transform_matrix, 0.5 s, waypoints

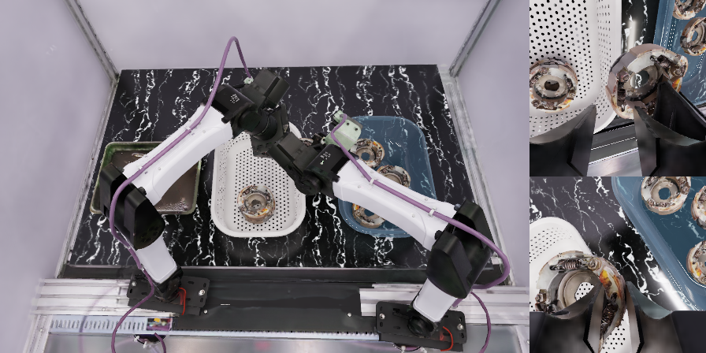R 307 -38 199, 78 -21 -59, -41 -88 -23, 24. L 306 56 228, 39 -28 -88, 13 -93 35, 41. Camera -161 -2 973, 47 10 -88, 13 -99 -4
right matrix: 0.470 -0.412 0.781 0.307 -0.421 -0.882 -0.212 -0.038 0.776 -0.229 -0.587 0.199; gripper: 0.024
left matrix: 0.912 0.132 0.389 0.306 0.252 -0.927 -0.276 0.056 0.324 0.350 -0.879 0.228; gripper: 0.041

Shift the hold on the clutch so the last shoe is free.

right matrix: 0.469 -0.412 0.781 0.307 -0.421 -0.882 -0.212 -0.038 0.776 -0.230 -0.587 0.199; gripper: 0.000
left matrix: 0.917 0.122 0.380 0.314 0.241 -0.929 -0.281 0.047 0.319 0.349 -0.881 0.205
